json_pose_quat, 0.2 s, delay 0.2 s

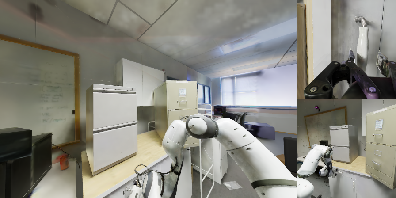R 647 208 -87, 89 -14 -43, -44 -4 -90, 47. Camera 46 496 545, 82 -58 2, -58 -82 -3
{"arm": {"position": [0.647, 0.208, -0.087], "rotation": [0.327, -0.583, 0.612, -0.424], "gripper": 0.047}}

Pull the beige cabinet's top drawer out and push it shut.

{"arm": {"position": [0.636, 0.202, -0.076], "rotation": [0.328, -0.571, 0.618, -0.430], "gripper": 0.046}}
